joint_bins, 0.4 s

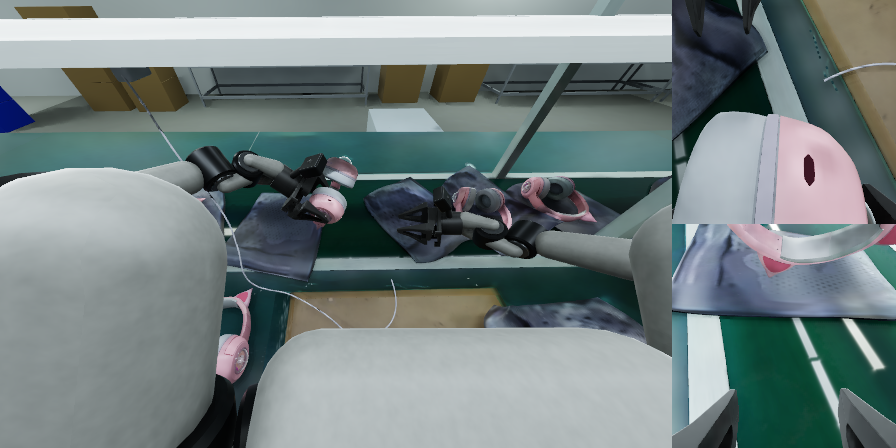R joints -30 73 -55 -109 40 -27 -37, 454 -114 146, 27 92 -27, 96 -24 15, 44. L joints -38 71 -40 -120 30 -4 -66, 434 81 217, -13 -79 -60, -94 28 -17, 62. Torso joints 561. Base. Camera 65 62 552, 69 0 -72, 0 -100 0

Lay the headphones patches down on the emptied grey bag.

105 145 118 111 158 196 157 127 115 101 134 158 62 117 84 129 128 128 128 128
